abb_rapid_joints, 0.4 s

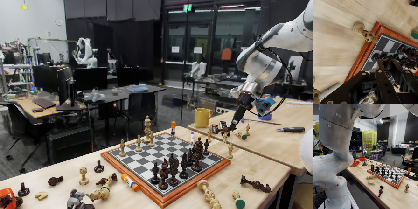R joints -70 24 23 -101 20 92 -79, 419 -307 125, 1 67 -75, -44 67 59, 14. Camera 58 465 412, 72 -65 -24, -67 -74 3
MoveAbsJ [-69.8,24.1,23.4,-101.0,20.3,92.0,-78.6], vmax, fine, tool0;
g_MoveTo 14.3;

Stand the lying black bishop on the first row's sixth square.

MoveAbsJ [-65.3,21.8,21.9,-98.5,18.7,84.4,-53.3], vmax, fine, tool0;
g_MoveTo 0.0;
